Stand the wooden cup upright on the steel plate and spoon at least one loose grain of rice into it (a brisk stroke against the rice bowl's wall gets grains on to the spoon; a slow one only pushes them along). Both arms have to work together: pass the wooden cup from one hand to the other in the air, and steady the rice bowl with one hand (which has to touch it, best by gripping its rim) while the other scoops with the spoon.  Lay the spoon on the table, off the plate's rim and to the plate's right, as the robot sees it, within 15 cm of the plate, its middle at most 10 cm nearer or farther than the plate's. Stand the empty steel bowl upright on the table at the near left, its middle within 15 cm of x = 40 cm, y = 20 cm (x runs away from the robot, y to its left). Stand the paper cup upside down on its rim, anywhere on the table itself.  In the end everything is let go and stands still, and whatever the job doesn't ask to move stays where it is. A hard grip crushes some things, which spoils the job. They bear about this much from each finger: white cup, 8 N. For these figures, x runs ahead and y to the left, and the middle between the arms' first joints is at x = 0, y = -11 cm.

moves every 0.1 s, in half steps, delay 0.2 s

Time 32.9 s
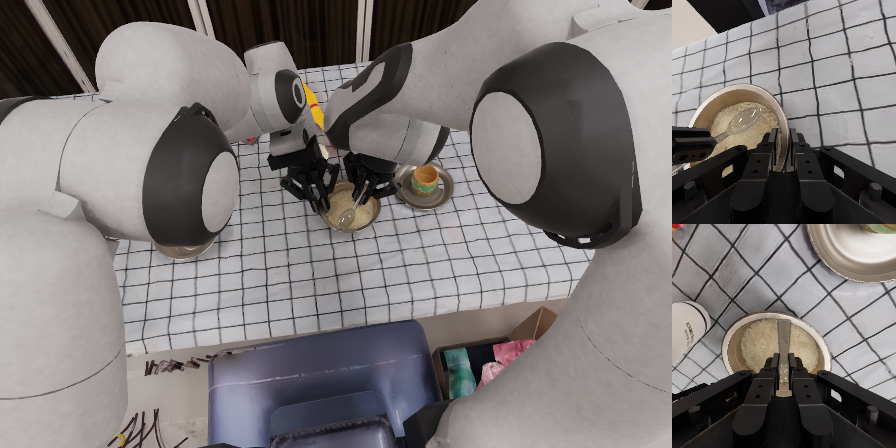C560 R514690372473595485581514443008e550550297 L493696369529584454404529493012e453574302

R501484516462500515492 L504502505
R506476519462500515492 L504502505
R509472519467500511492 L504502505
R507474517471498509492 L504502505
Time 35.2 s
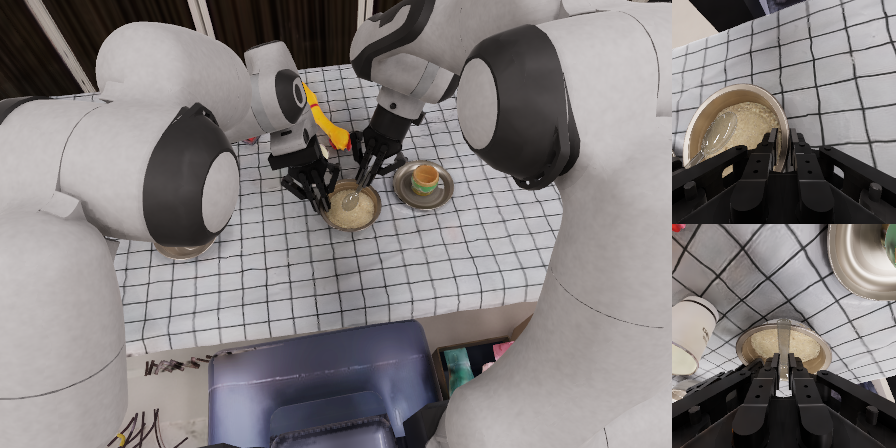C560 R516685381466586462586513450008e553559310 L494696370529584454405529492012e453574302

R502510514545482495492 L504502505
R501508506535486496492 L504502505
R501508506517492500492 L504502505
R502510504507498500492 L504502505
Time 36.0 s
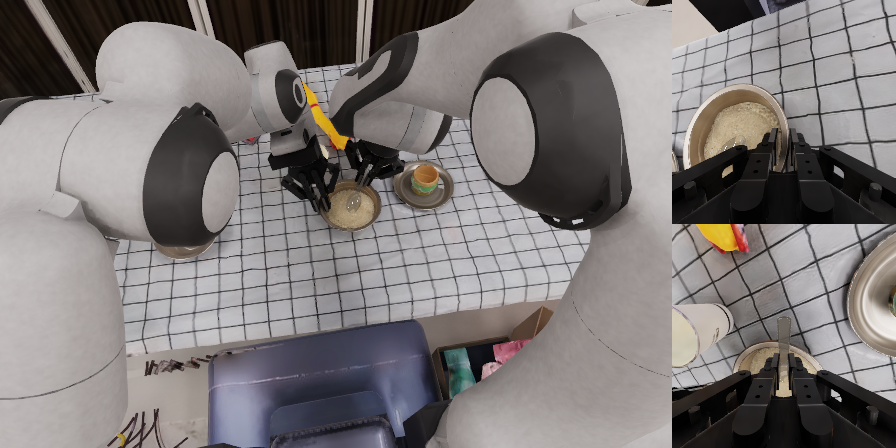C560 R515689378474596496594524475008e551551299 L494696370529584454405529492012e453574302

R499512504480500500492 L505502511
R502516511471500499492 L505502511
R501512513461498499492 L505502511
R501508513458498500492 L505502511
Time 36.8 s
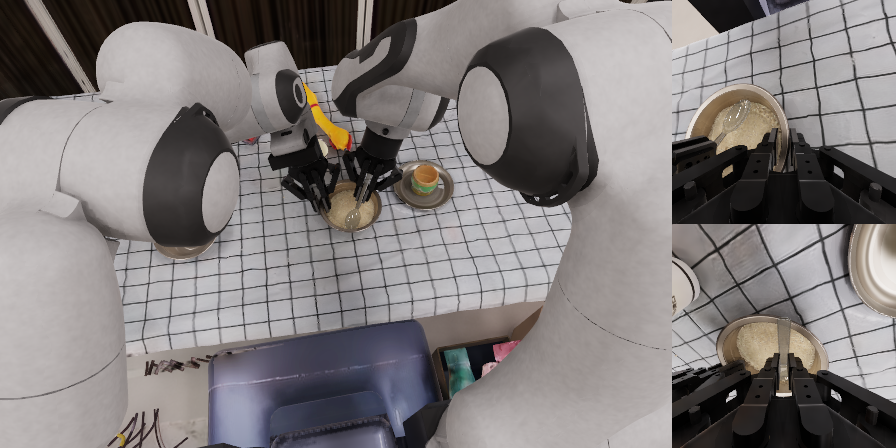C560 R515690374474589463594513468008e551557308 L494696369529584454405529492012e453574302

R499468519467498498492 L503502507
R500470517471500499492 L503502507
R500484510486500500492 L503502507
R500494503 L503502507
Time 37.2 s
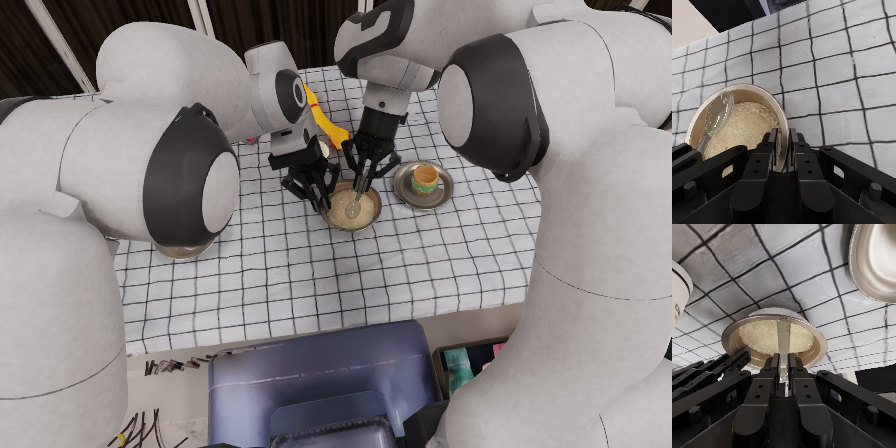C560 R515685377475577441594504466008e551566318 L494696370529584454405529492012e453574302

L503502507
L503502507
L503502507
L503502507
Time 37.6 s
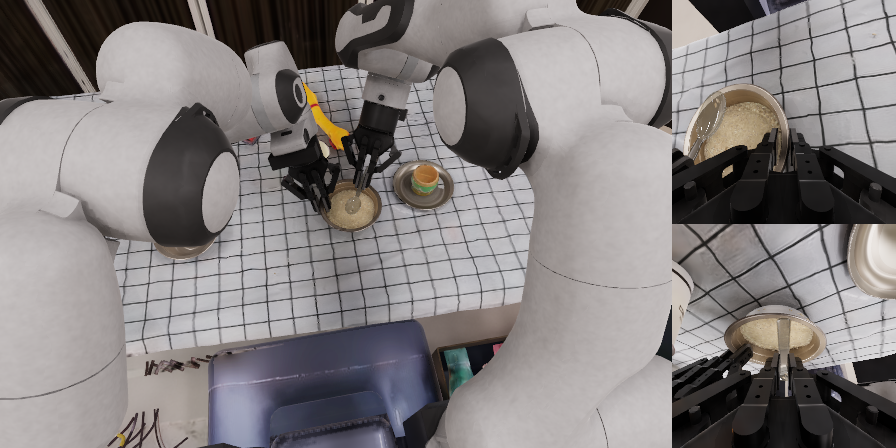C560 R515684378476574437594502466008e551569321 L494696370529584454405529492012e453574302

L503502507
L503502507
L503502507
L503502507
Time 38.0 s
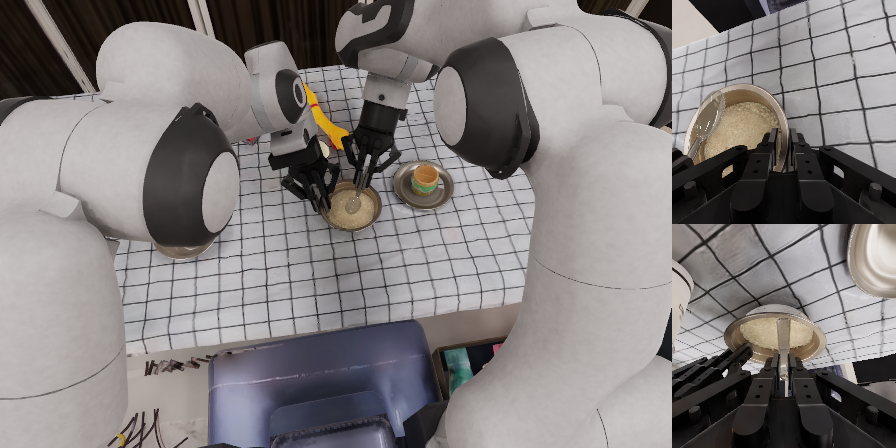C560 R515684377476574437594502466008e551569321 L494696370529584454405529492012e453574302

L503502507
L503502507
L503502507
L503502507
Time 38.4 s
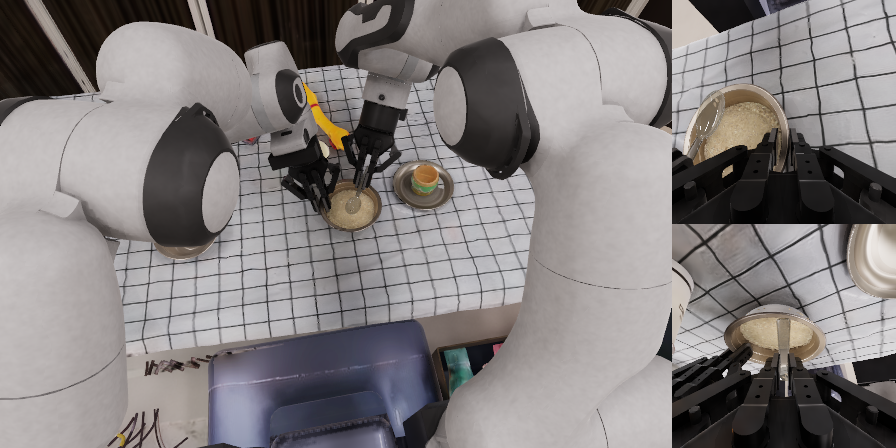C560 R515684377476574437594502466008e551569321 L494696370529584454405529492012e453574302

L503502507
L503502507
L503502507
L503502507
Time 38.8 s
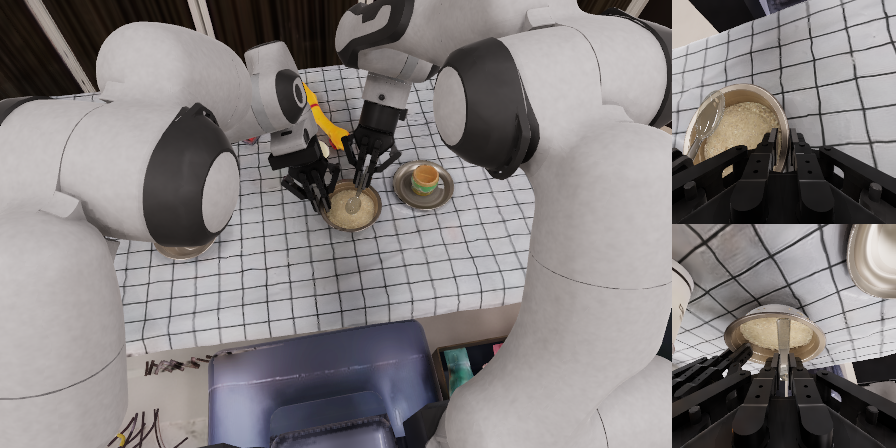C560 R515684377476574437594502466008e551569321 L494696370529584454405529492012e453574302

L503502507
L503502507
L503502507
L503502507
L503502507
L503502507
L503502507
L503502507
L503502507
L503502507
L503502507
R521498508497510500492 L503500507501498498517
R541498515496518499492 L503500507501498498517
R570496523493528503492 L503498507501498498516
R575496526493532503492 L504490501500500500507
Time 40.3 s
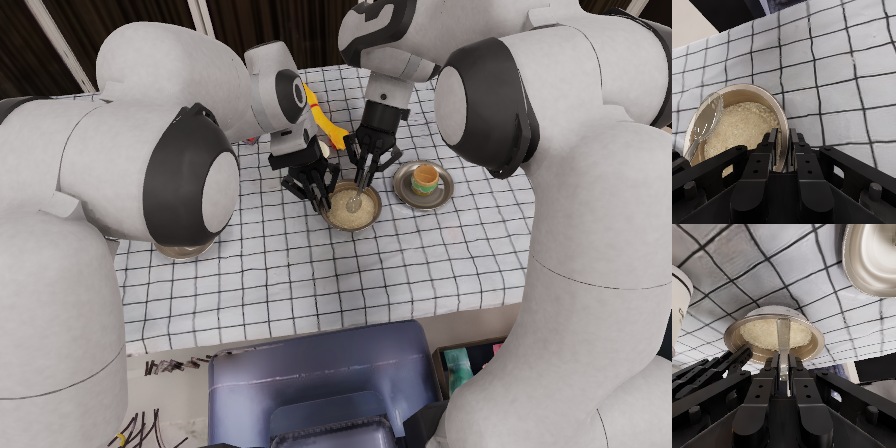C560 R517684378473574438592501461008e552569321 L494697370529584455405529492016e453574302

R578498529494536501492 L498468499
R576500528496536499492 L491452496
R575502526497536500492 L477430501497496498500
R575504526499538502492 L468420507493490495500
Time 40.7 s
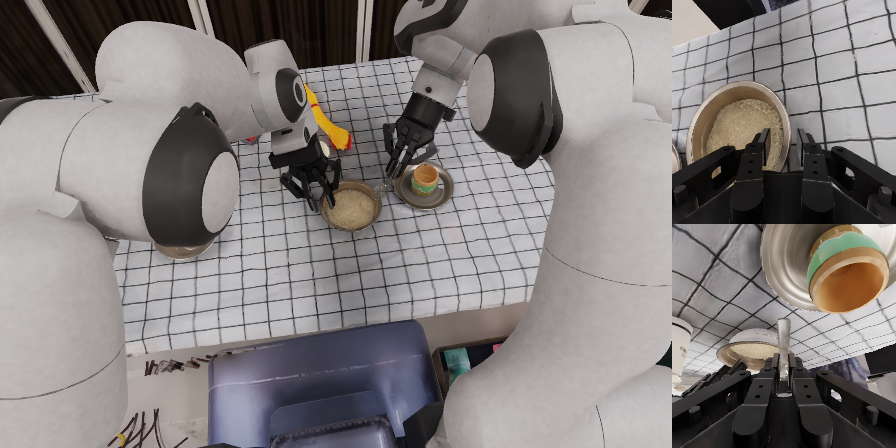C560 R534683384458571444580500439008e561569321 L494694371529585456405529492028e452573302

R577504526502538501492 L467442518479472488511
R579504524501538498492 L474466526471456482511
R577504523501540498492 L476488534469450478516
R574504524502538497492 L476486534471452479508
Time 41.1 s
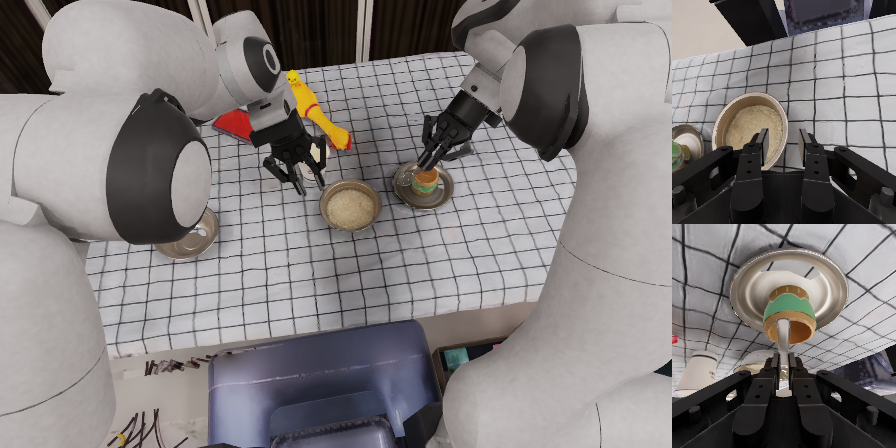C560 R551684390443571458559500419008e569569321 L488682373541578453409532474035e447570300

R560506519502530497492 L478474534471452479516
R542502513500522497492 L477478535470452481509
R514502508500512497492 L474482536469452478515
L476480537471452479508
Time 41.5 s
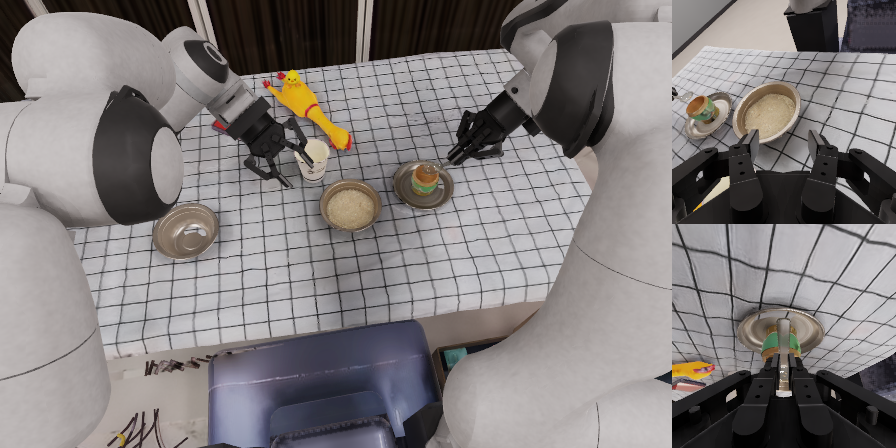C560 R566685394436573475537500407008e574568319 L482680380568560458431533436053e438577306

R496500499 L476478537471452479514
L478478534471452479509
L482488532471452479515
L483496530472452480509
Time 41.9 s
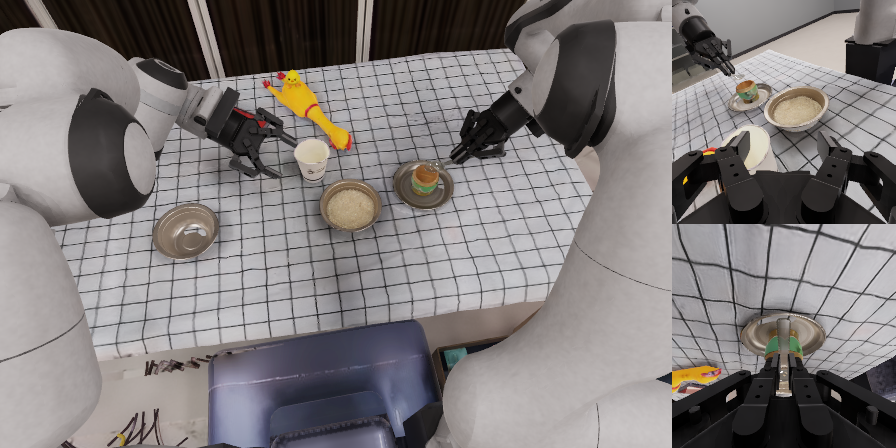C560 R567685395436573477534500406008e574567318 L476678388588541476465522409070e429580308

L493522527477460484508
L498542523482470487500
L508564516490480490500
L513570509493486493500e483546520
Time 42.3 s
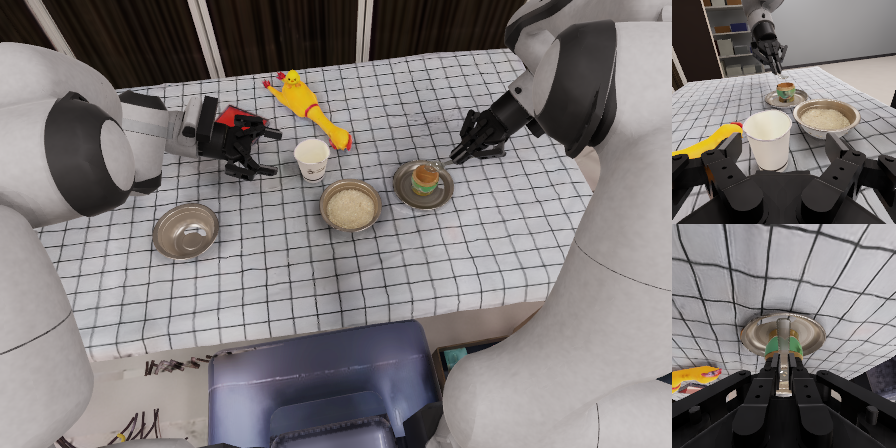C560 R567685395436573477534500406008e574567318 L472681394596527499498506400084e424582308

L513554507496492495500e485536514
L509534509498494496500
L501506508
L502494504
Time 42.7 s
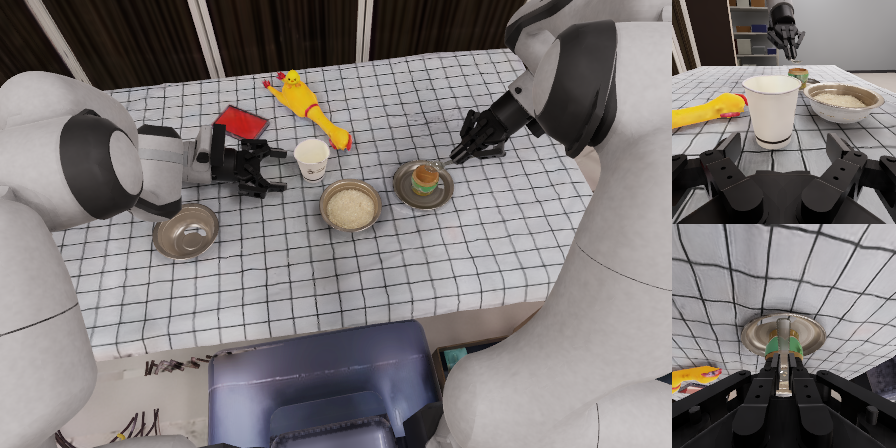C560 R567685395436573477534500406008e575567319 L474696395597523507507499400085e422591312

L502488504
L500490503
L500490503
L500490503
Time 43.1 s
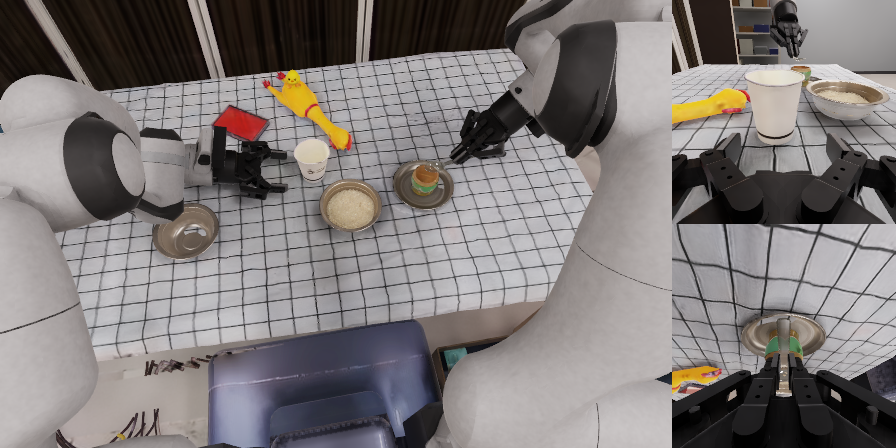C560 R567685395436573477534500406008e575567319 L474697395597523508508499400085e422592312

L500492503
L500496500
hold
hold
hold
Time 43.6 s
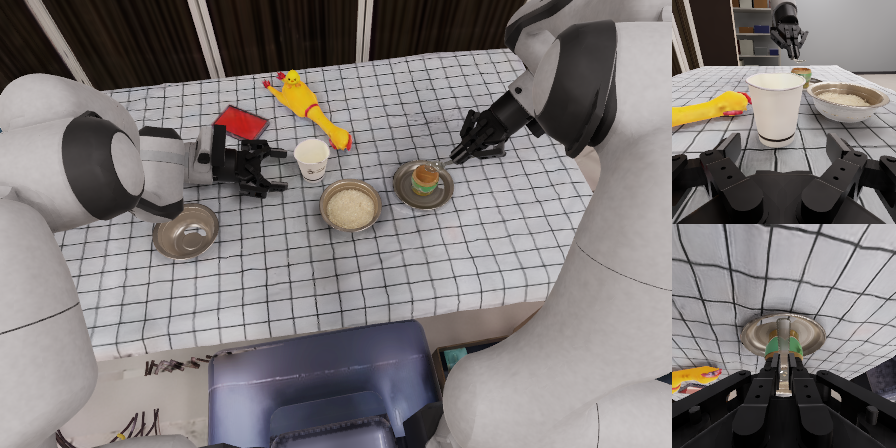C560 R567685395436573477534500406008e574566318 L474696395597522508508499400085e422592312

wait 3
R496496499505500486492 L516502512
R494492498510500473492 L531506522
R486482492516500457492 L550514523
R484482488519500450492 L557518514
R487486488520500445492 L551516507500500500495
R483486486518500447492 L544512507502500501495
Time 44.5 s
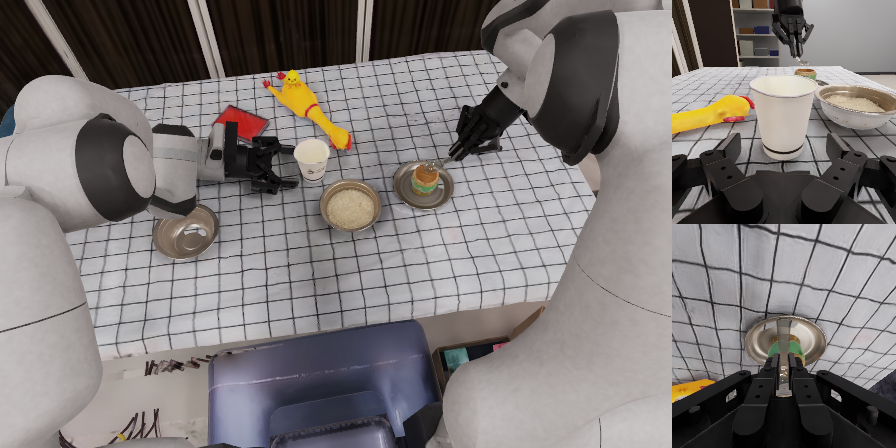C560 R566682396455588484534500406008e568559311 L482698398597522508508499400085e425594313

R482486487518500447492 L535510506500498500494
R483484486518502447492 L531510505
R482486484518502447492 L525510503500500500493
R480486486518500447492 L521508505502500501495
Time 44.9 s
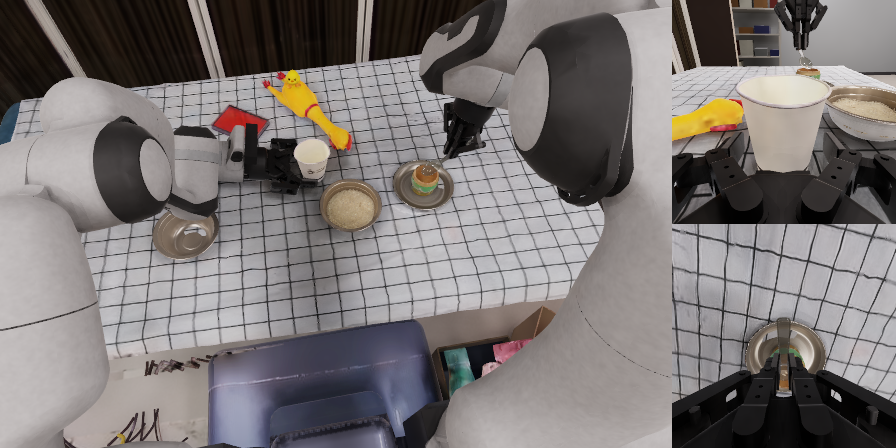C560 R562679394492600497534500406008e558550299 L491700399597522508508499400078e428596314

R479488488520500445492 L511504505
R477488488521502446492 L503504502
R481490489516502457492
R487492491512500467492
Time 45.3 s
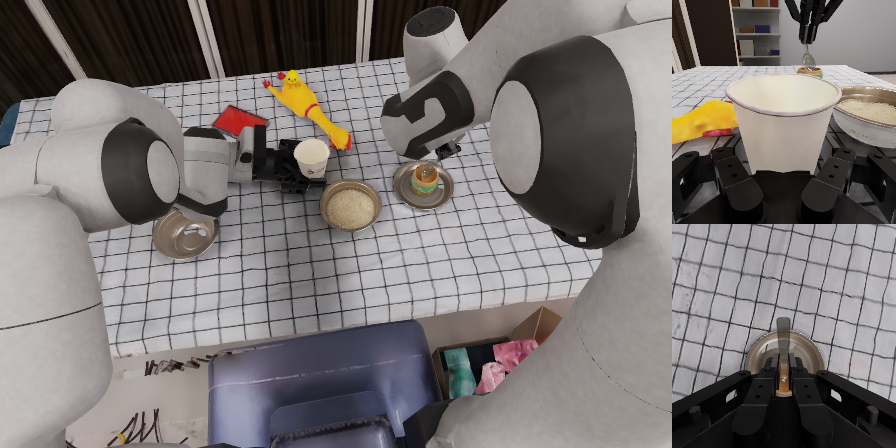C560 R556677392531594511535499406008e552548292 L495701399597522508509500400072e430597315

R500496497506500485492
hold
R512488501496500512492
R513474502492500521492
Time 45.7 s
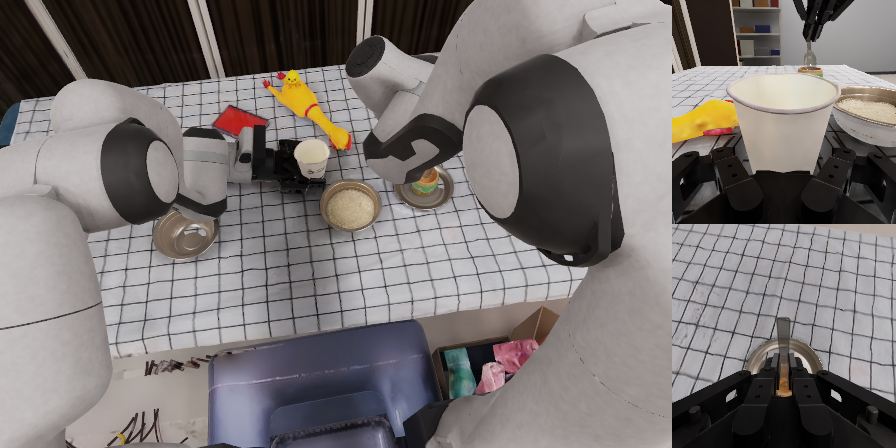C560 R554675391549586518534500406008e549548291 L494701399597522509509500400072e430597315

R510468493485492531492
R504474481480484538492
R491492464478474541492
R486498458478466538492
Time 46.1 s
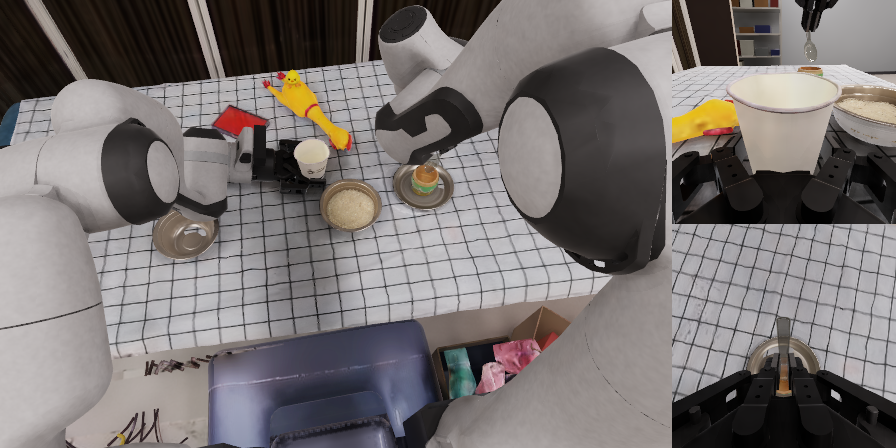C560 R556670391534593512538499407008e553545288 L494701400597522509509500400072e430597315

R480504456479466536492
R482502460480468535492
R491498471486476527492
R492498480490484520492
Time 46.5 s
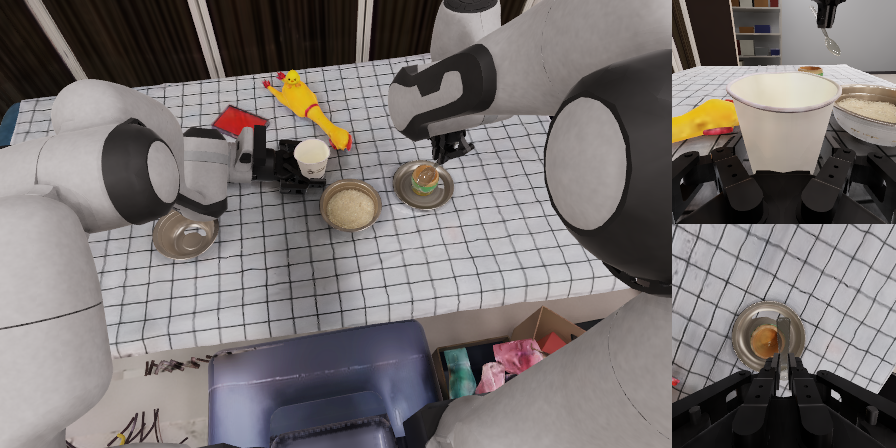C560 R553670383506600501559497419008e558543283 L494701400597522509509500400072e430597315

R493500490496492509492
R496500495
hold
hold
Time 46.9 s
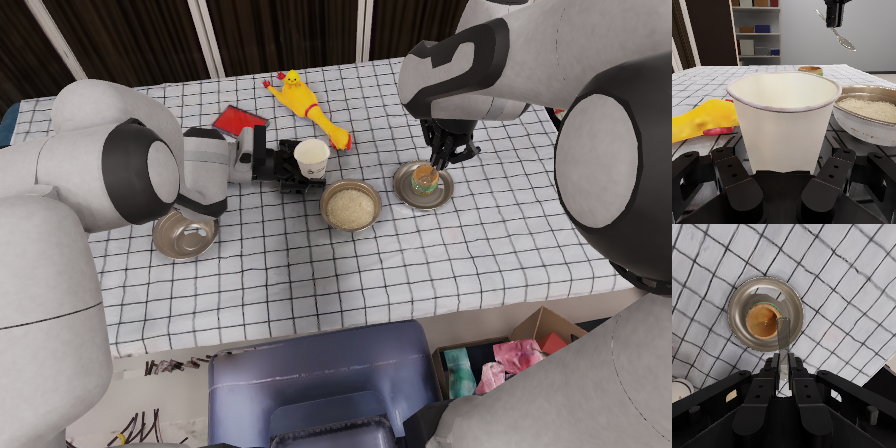C560 R552670379495600495567500426008e559543282 L494701400597522508509500400072e430597315

hold
R516512504490496507492 L500500500500500500483
R532524511482492514492 L500498500500500500483
R563542528469484527492 L500500500500500500487
R576550535461478534492
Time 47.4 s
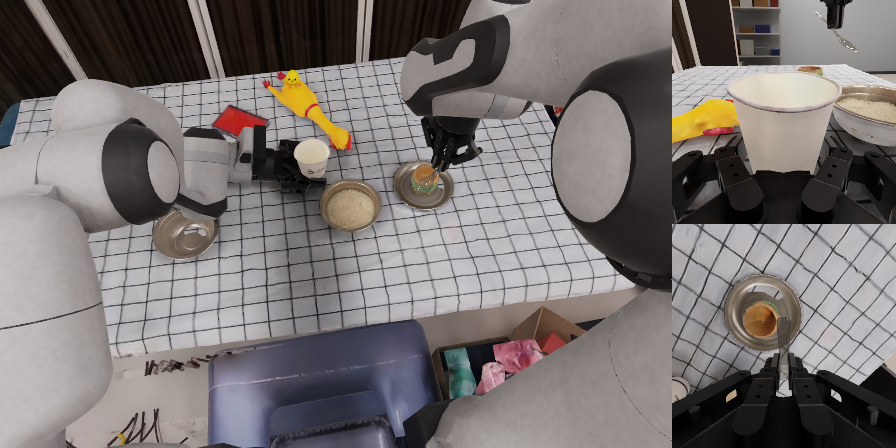C560 R554671379492599491568499427008e559545286 L494701400597522508509500400063e430597315

R585556539454476541492
R586554542455474539492
R568550536456476537492 L500492500
R554542534461480531492 L500484500
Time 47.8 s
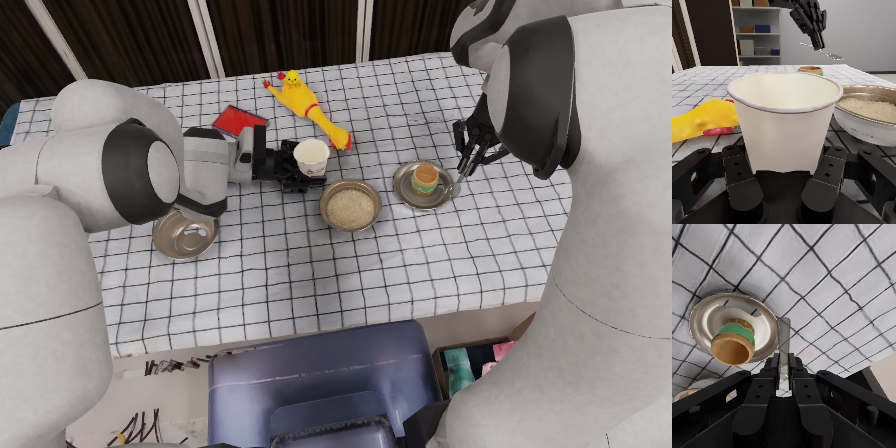C560 R571683384473588460580497439008e561561312 L494701400597522508509500400055e430597315

R528522523477488518492 L500484500
R516528516494496505492 L501472498
R507538507 L500462497
R505548503 L500446497488498499500
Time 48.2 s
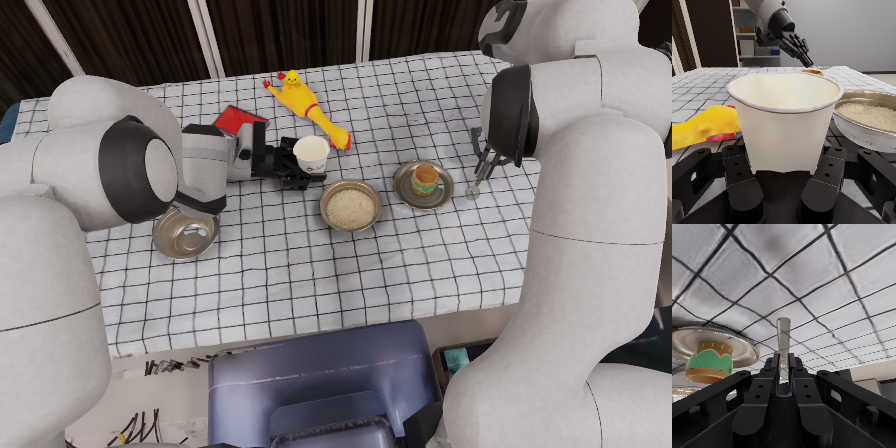C560 R582692389464570439586499449008e571587332 L494698400597522508509500400055e430594314

R504546501 L500442497477494498500
R498518503 L500454497458490497500
R497504505 L500462497442486495500
R498504503 L498472499424482492500
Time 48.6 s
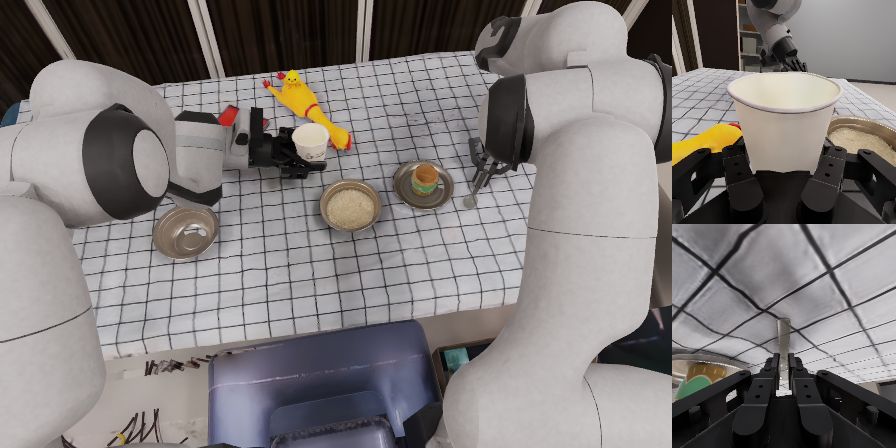C560 R583701389465571439586499449008e571592334 L494688400597523508512486402055e430588312

R499504502 L501478498413480491500
L501490498405478491500
L500496500400476492500
L500498500398476491500
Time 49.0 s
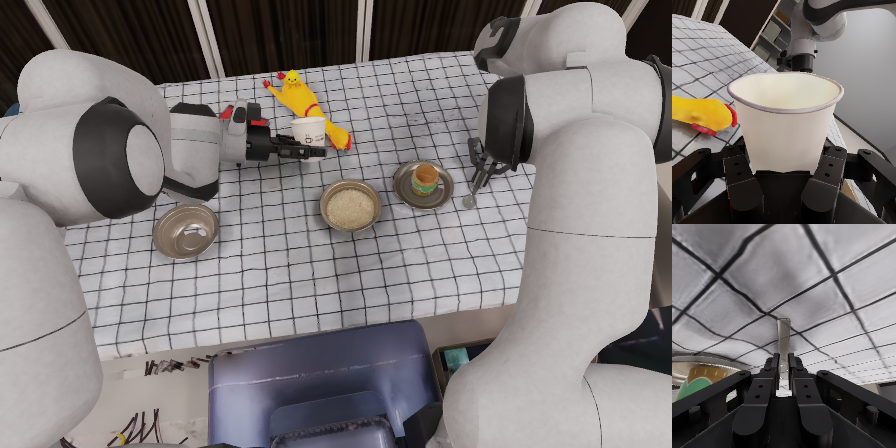C560 R583701390465571439586499449008e571592334 L494683400597523508522432430055e431584310

L500496500398476491500
L502498501403478492500
L502498501442486495500
L500498503440486494500
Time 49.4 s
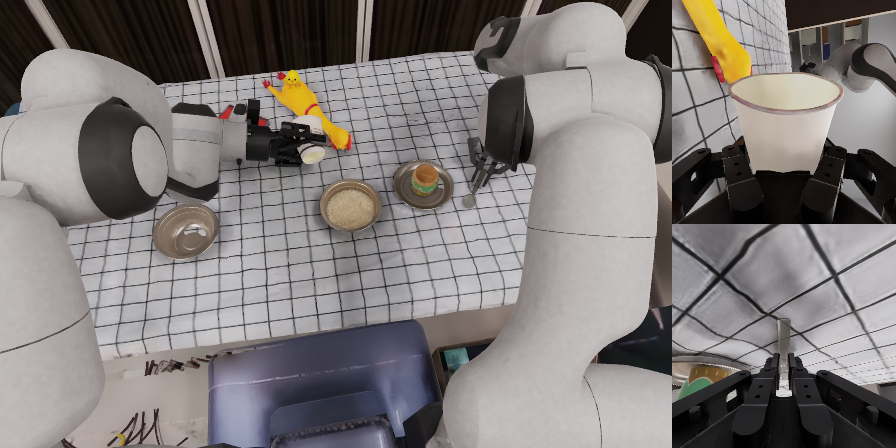C560 R583701390464571439586500449008e571592334 L494683399597523508523403500055e432584310

L499504502410478492500
L498506499398476491500
L502506501401476491500
L502506501401478491500
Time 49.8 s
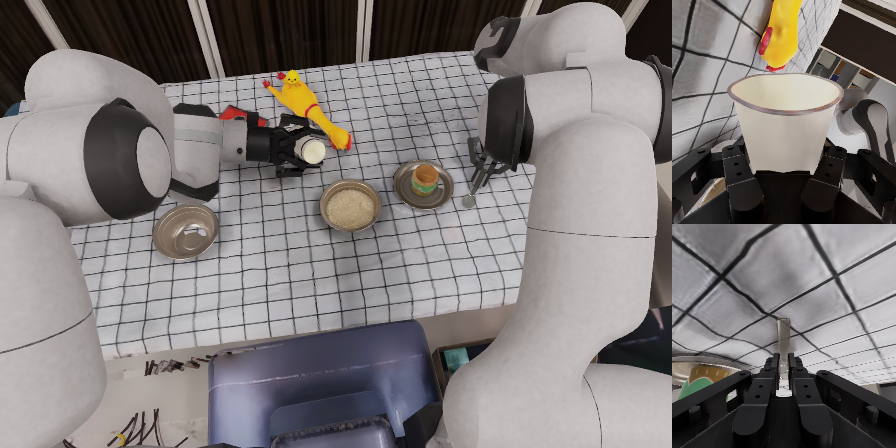C560 R583701390464571439586500449008e571592334 L494684399597523508514419558055e433584310

L500506503413480491500
L499506504423482494500
L500504503445486495500
L502504501461492496500e492504501
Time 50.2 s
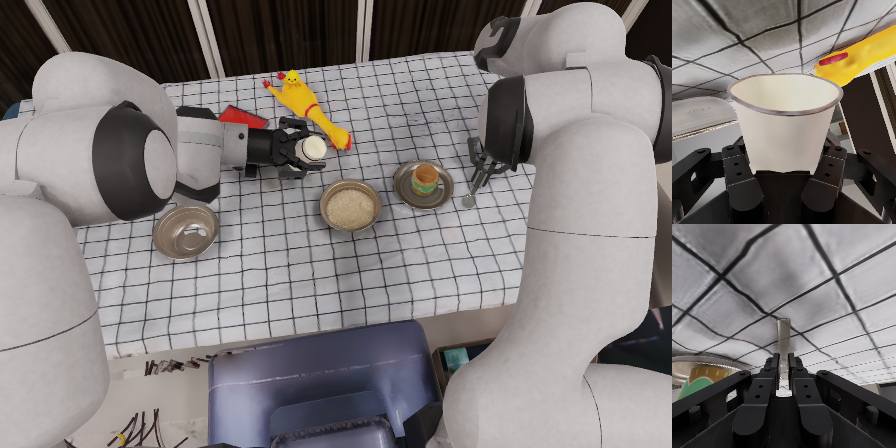C560 R583701390464571439586500449008e571592334 L494686399597523508497476597055e433585311

L500502500480496498500
hold
hold
hold
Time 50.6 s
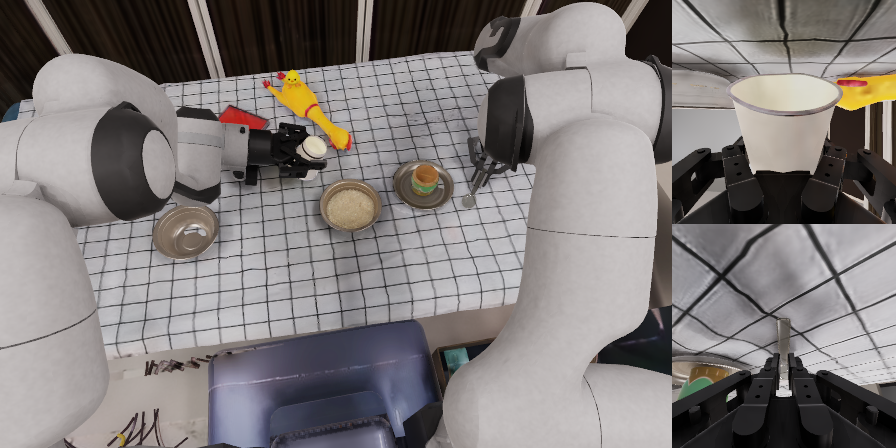C560 R583701390464571439586500449008e571592334 L494686400597523508492501600055e433586311

hold
hold
hold
R500500500500500500518 L500508500
R500498500500500500518 L500518500
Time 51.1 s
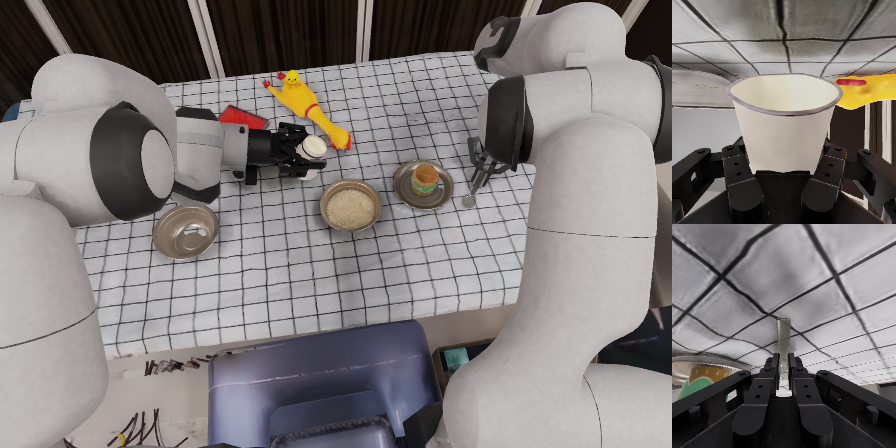C560 R583701390464571439586500449008e571592334 L494686400597523508492501600055e432586311

R501496498500500500518 L502520501
R501496498500500500508 L500516503
R498478499 L499504504
R498462499
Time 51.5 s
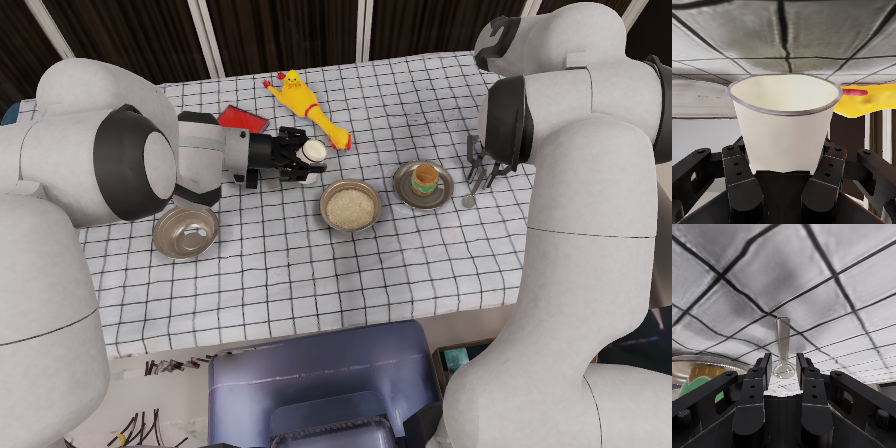C560 R583701390464571439586500449026e571592334 L494689399597523508492501600055e432588312

R498442499500500500508
R500438497500498500508
R501434496498498499527
R501428496498500499521
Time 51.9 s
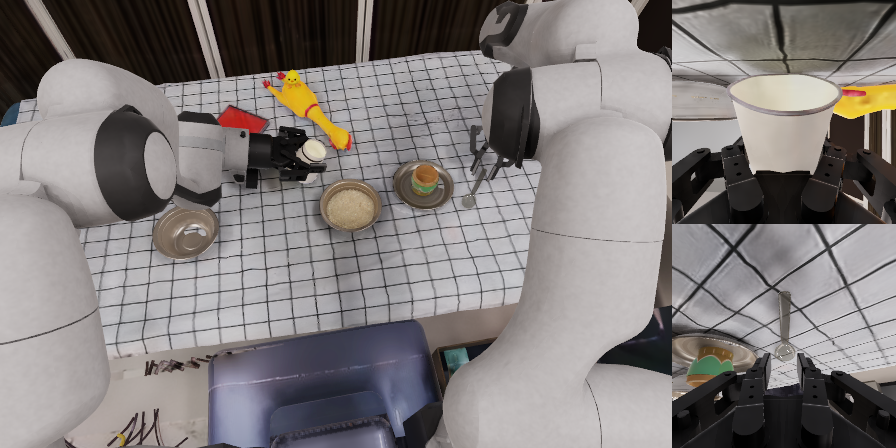C560 R583692390464571439586501450031e571587332 L494689400597523508492501600055e432588312

R500422497500500500539
R501418498501500498529
R500436497500500497530
R500456497498500499520
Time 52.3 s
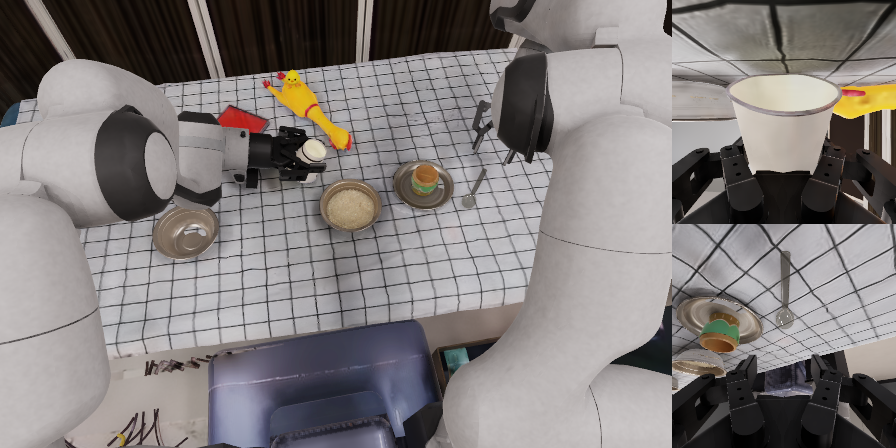C560 R583676390464570439587501450060e571581329 L494689400597523508492501600055e432588312

R500486497498500499511
hold
hold
hold
